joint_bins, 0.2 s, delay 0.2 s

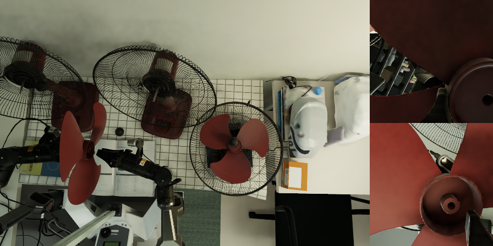R joints 8 62 -59 88 65 -8, 222 -69 432, 32 95 -3, 16 -9 -98, 20. L joints -22 76 -79 -80 62 -37, 227 -8 460, 11 -99 -9, 44 -4 90, 64. Camera 210 -347 1213, 15 0 -99, 2 -100 0

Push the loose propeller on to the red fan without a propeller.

128 128 129 129 128 127 93 122 112 121 187 119 121 58
